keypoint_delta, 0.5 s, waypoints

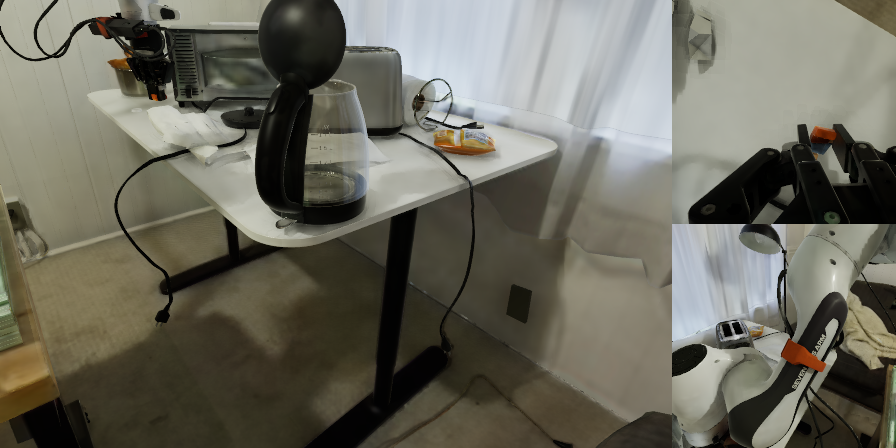R -452 216 1074, 2 100 2, -91 1 41, 25. Camera 273, 1 47 88, 100 -3 0

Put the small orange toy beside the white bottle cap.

R469528512473500503519500484
